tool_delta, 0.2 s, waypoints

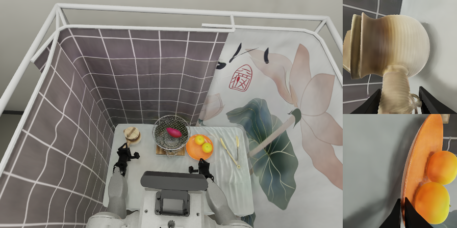R 237 1369 395, -5 51 86, -2 -86 51, 5. L -293 1319 474, 5 37 93, 17 91 -37, 47. Camera 1389, 1 87 49, 100 -2 0

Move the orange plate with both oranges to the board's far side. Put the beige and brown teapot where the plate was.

R501516491499500499495 L505480493501500500474
